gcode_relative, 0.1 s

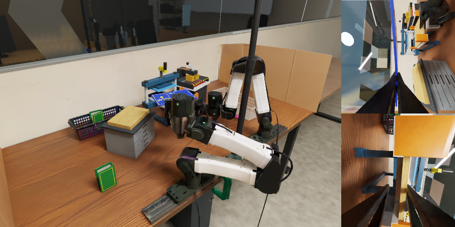R 361 -37 133, 96 27 -9, 8 3 100, 34. L 194 193 279, 87 -49 0, -1 -1 -100, 3. Camera -414 679 646, 69 -55 -47, -62 -78 -1

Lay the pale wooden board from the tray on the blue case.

T1 G91 G1 X0.3 Y0.2 Z0.5
T2 G91 G1 X0.0 Y0.0 Z0.0 A0.0 B0.0 C0.0 S0.0
